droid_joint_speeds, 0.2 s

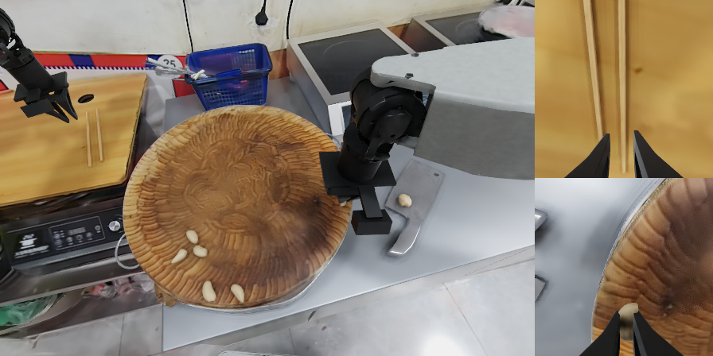R joints -60 -49 88 115 34 27 77, 434 -113 168, 2 1 -100, -9 100 1, 9. L joints 70 60 -89 -63 -29 -53 57, 640 544 175, -1 0 -100, -50 87 0, 17. Camera 198 -15 555, 57 9 -81, 7 -100 -6

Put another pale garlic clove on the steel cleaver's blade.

[0.00, -0.22, -0.05, -0.11, -0.08, 0.08, -0.09, 0.96, 0.00, 0.00, 0.00, 0.00, 0.00, 0.00, 0.00, 0.80]
